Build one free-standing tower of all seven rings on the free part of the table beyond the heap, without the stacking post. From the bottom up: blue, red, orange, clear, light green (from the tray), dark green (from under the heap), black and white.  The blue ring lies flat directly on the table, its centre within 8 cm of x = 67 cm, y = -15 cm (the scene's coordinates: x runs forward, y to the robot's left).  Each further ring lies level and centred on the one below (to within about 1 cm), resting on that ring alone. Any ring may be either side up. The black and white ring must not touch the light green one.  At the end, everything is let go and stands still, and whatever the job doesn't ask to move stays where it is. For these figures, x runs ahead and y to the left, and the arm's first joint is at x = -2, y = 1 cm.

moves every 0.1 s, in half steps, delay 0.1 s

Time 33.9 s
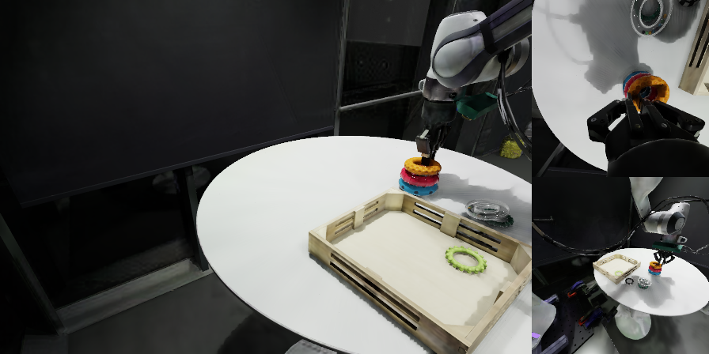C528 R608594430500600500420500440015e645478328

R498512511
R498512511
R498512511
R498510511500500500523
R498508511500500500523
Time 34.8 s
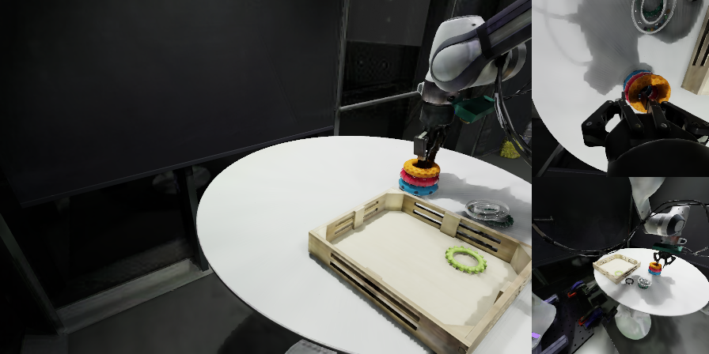C528 R607596431500600500420500440038e645480329

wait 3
R501498496
R501498496
R501498496
R501476496
R501456496
R502416489499496494500
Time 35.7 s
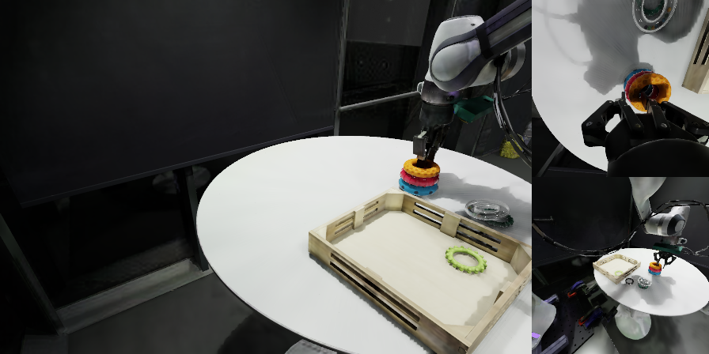C528 R607595432500600500420500440038e645480329

R505382483500494490500
R514408436502488479500
R523448391503484473500
R531504351501482467500
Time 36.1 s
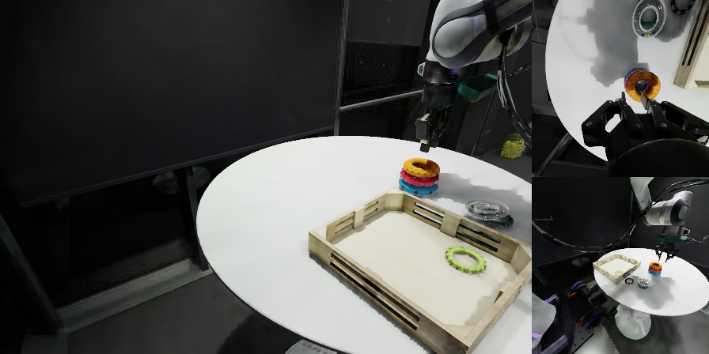C528 R607583431505600501422504437038e645474325

R541542328503484463500
R547558327505484464500
R549560327507484466500
R547552337509486472500
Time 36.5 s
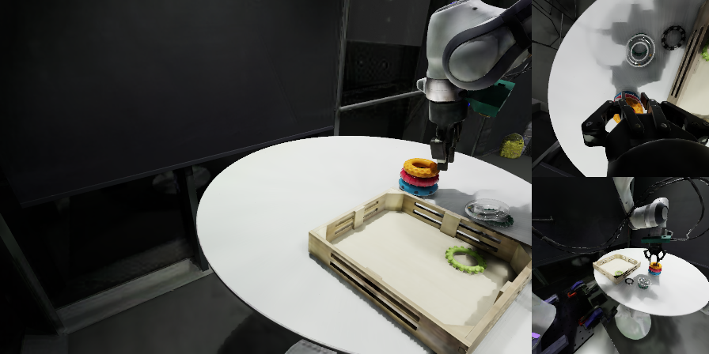C528 R610589410523597502432517429038e642465316

R544544346509488476500
R540538384507494484500
R536534417507498493500
R527518452506500499500
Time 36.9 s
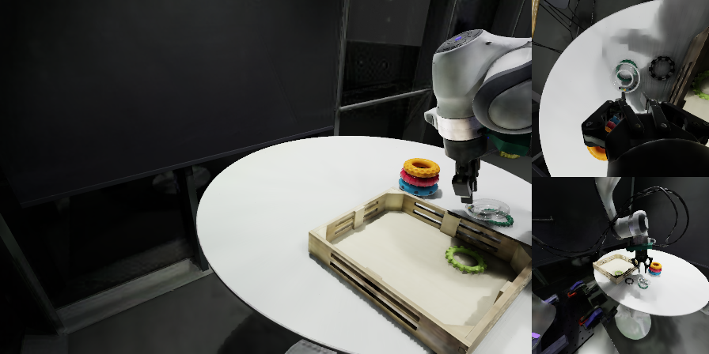C528 R615598391536593505440527424038e639460310

R521506475506502501500
R513496485507502503500
R508492488507502503500
R503490487
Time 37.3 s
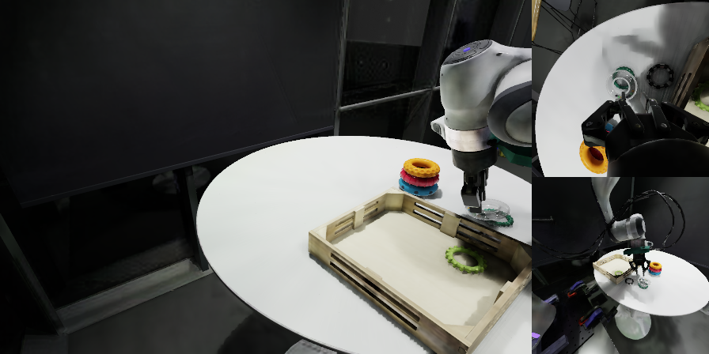C528 R618600388537593506441528424038e639459309

R503492487
R503492487
R504494491
R503496495
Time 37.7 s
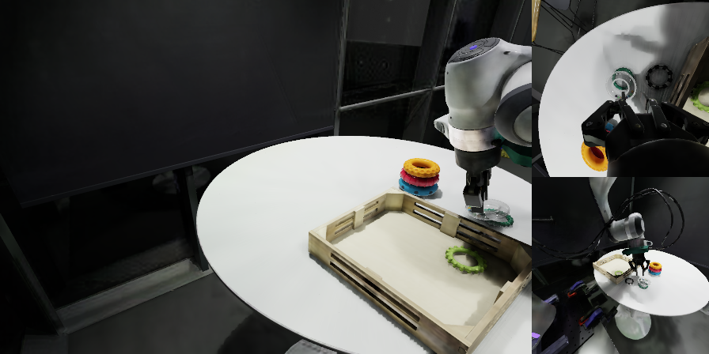C528 R618599387536593508440529425038e639458307

hold
hold
R498504502
R498504502
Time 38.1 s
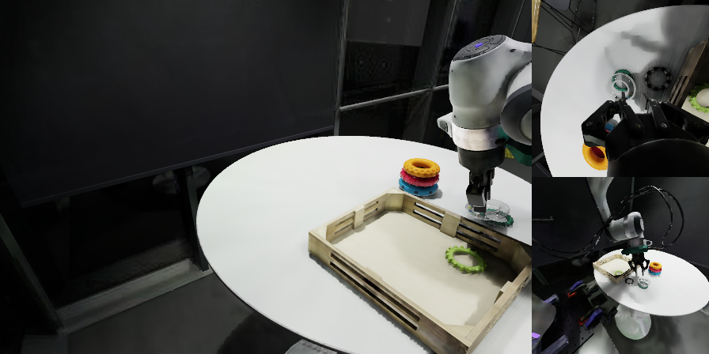C528 R618599386536593508440530426038e640457306

R498504502
R498504502
R498504502
R498504502
R498504502
R498504502
R498504502
R498504502
R498502502
R497502505
R497500505
R497500505
hold
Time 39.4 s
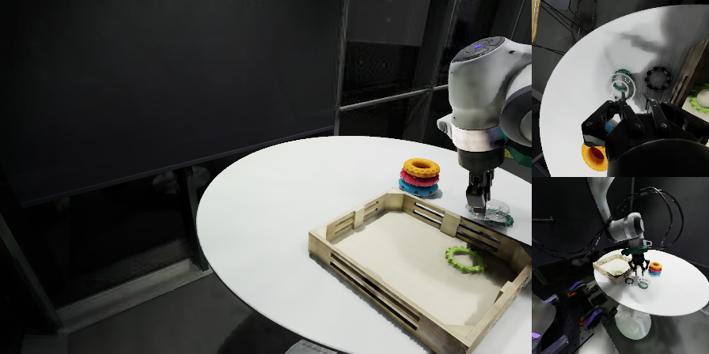C528 R618599386536593508440529426038e639457306

hold
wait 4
R506512499
R512526500
R516538501502500498500
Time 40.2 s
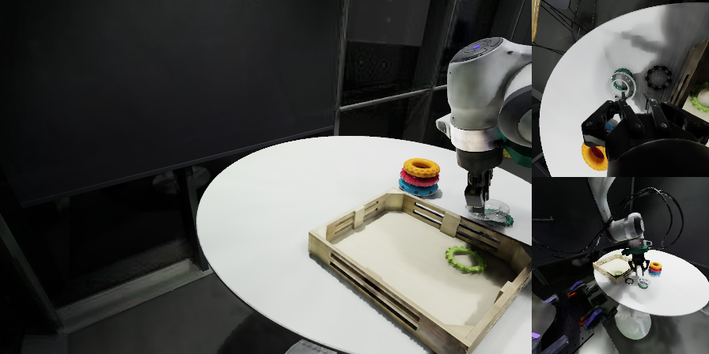C528 R618600387536593508440530425038e639458307

R519546504
R519542504
R515534503
R509520504
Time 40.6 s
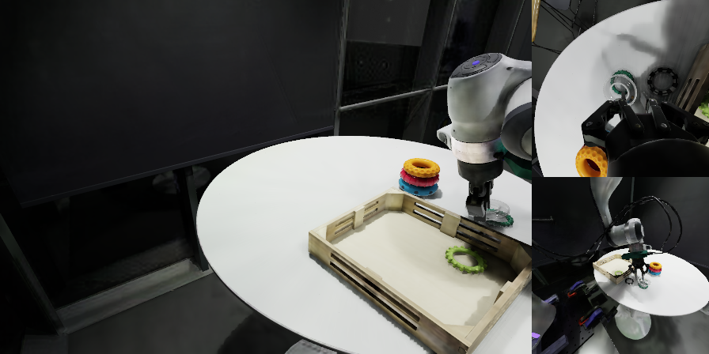C528 R620605387537593508441530425038e638460309

R505508505
R501500506
R501498506
R503498504
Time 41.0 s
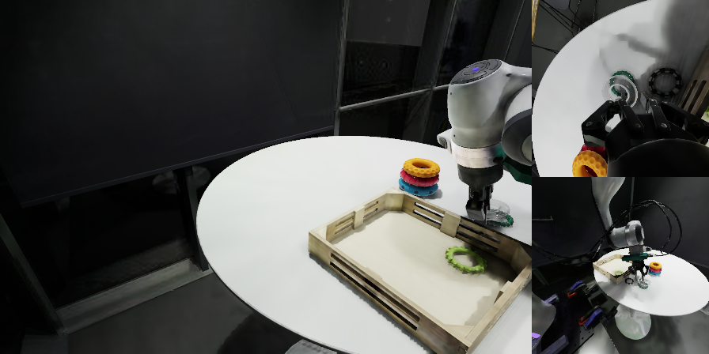C528 R621608387537593508441530425038e638461311

hold
R502500500502500500461
R502500498500500500461
R499500496500500500464
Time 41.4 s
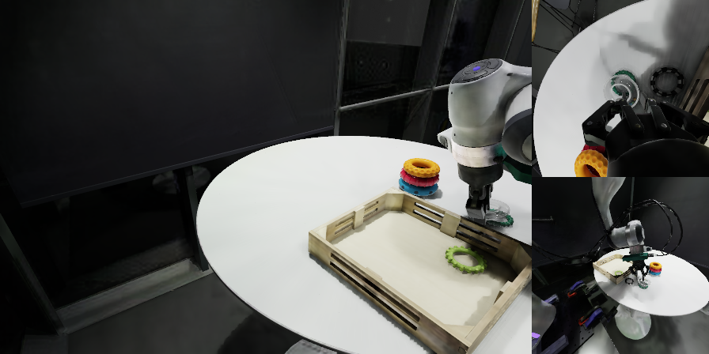C528 R621607388537593509441531426031e638461311

R499500496500500500474
R501500496500500500476
R501500496500500500476
R502500498500500500476
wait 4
R502474498
R502448498
R491404514503488505490
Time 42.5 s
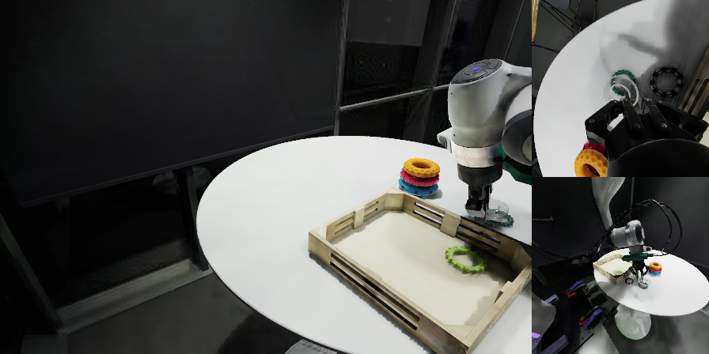C528 R621607388537593509441531426023e638461310

R481364526506478509490
R461356557509464514490
R441362579510456518490
R425394603510452520490
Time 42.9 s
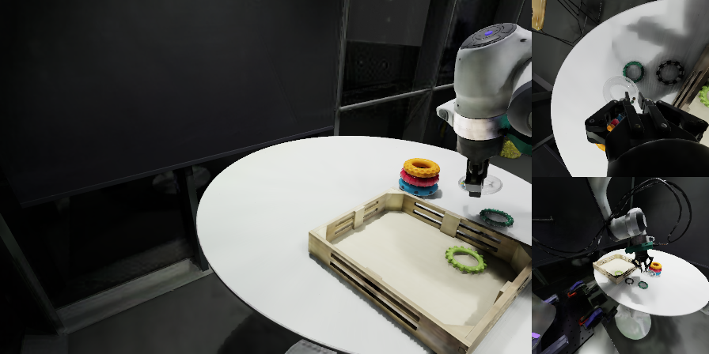C528 R617592395531593519448534422023e641456304

R415420623510450520490
R412460630508454519490
R413490632506460517490
R434528599502472512490
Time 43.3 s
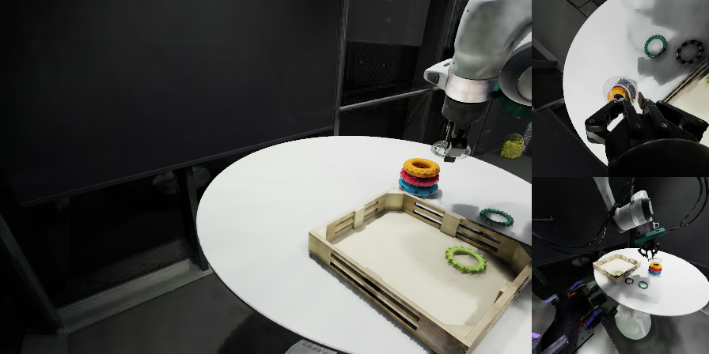C528 R606578410517593532464536414023e643454303

R455556568500482508490
R473550540497490505490
R483532528496494503490
R491508524
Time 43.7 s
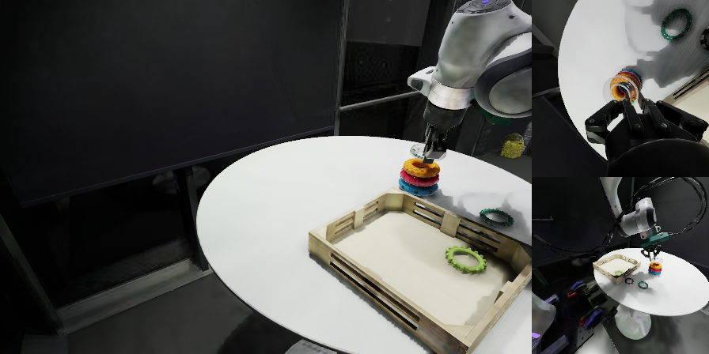C528 R600585418511594533469535412023e641460311

R495494524
R494490520
R495494517
R497496513
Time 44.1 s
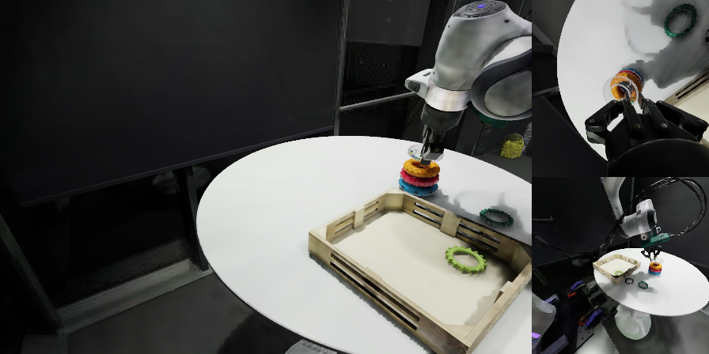C528 R599585420511593534470535412023e641461312

R497502507
R498504500
R498504498
R499502496
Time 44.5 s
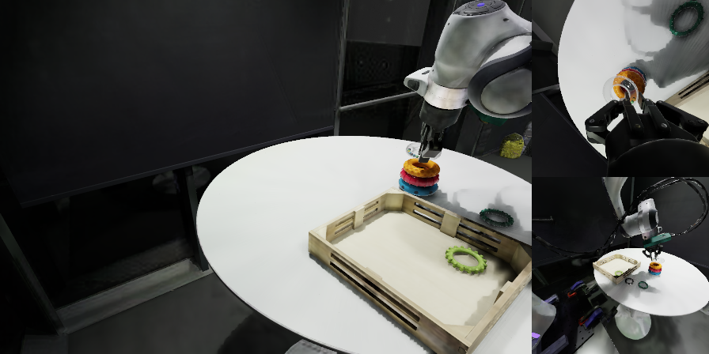C528 R599585421509594534471535411023e641462313

R501498496
R502498498
R502498498
R502498498
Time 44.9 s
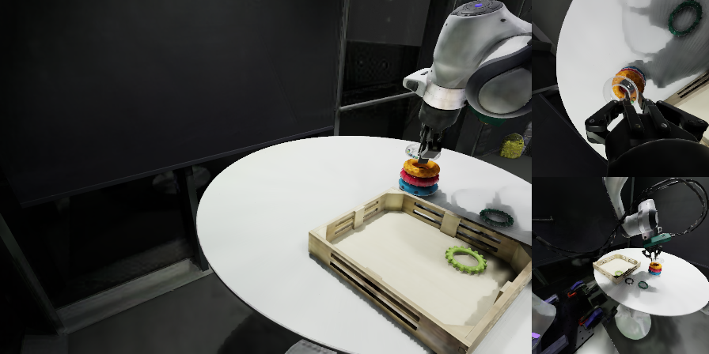C528 R599585421510594533471534411023e641462313

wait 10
R503510493
R502524489
R504528489
R502532491500500498490
R502526498
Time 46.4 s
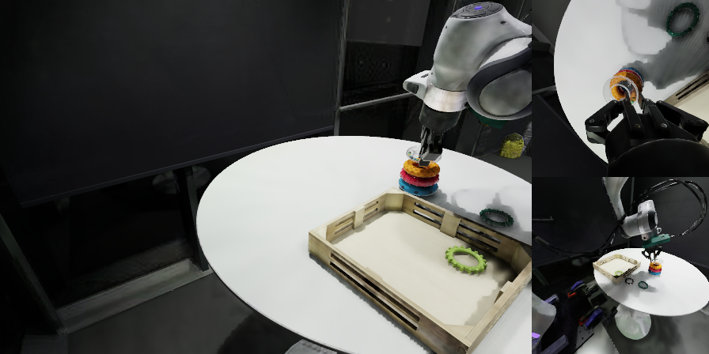C528 R599587420510594532471533410023e641462313

R500520502
R501514504
R501510506
R501508506
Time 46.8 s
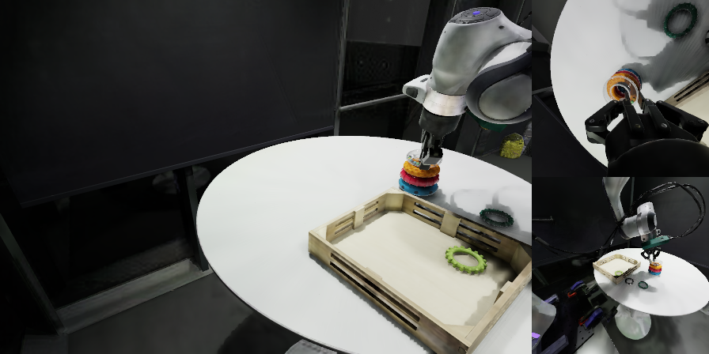C528 R599589419511594531471533410023e641463314

R499506506
R497504505502500502514
R497502505500500502514
R498500502500500502514
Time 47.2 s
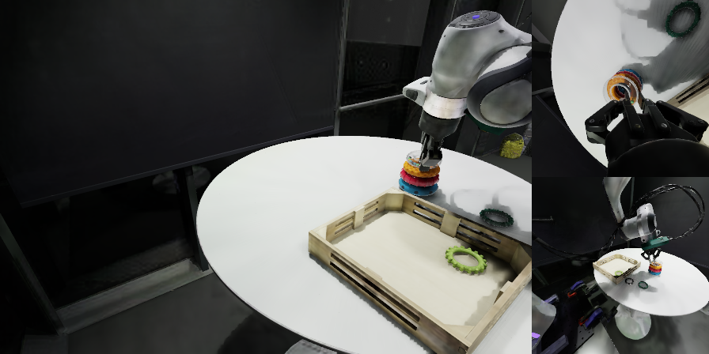C528 R599590419511594532471534410026e640463314

R498498502500500502508
hold
hold
hold
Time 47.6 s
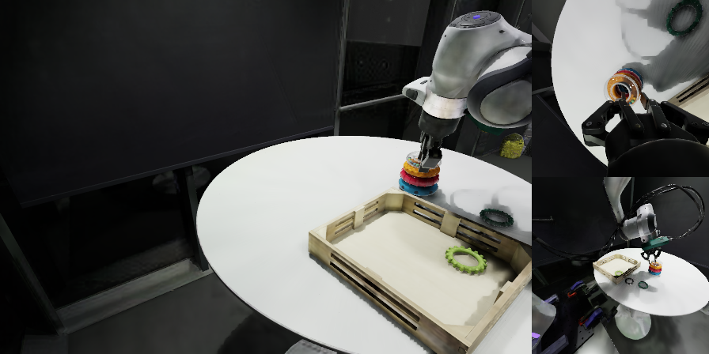C528 R599590420510594533471534411038e640464314

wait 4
R498478492
R495458487
R491438455496496501500
R490424420492494500500
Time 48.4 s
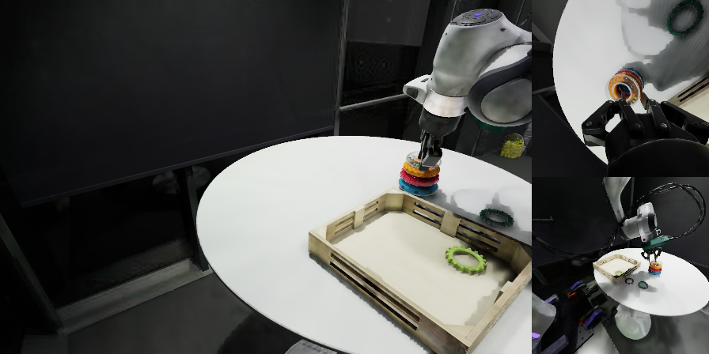C528 R599588420510594533471535411038e641462313

R492436371484488499500
R495452334479482498500
R499468313475478499540
R505476303475476499540
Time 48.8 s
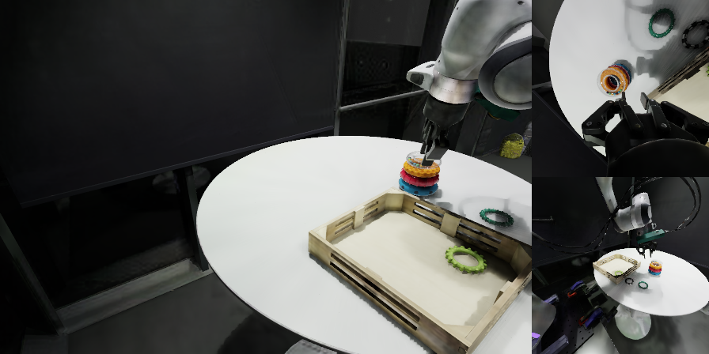C528 R594580408506595529474530408039e643456305

R507480303473474497540
R509480304475474497533
R508494309475474497525
R509510314475474499516
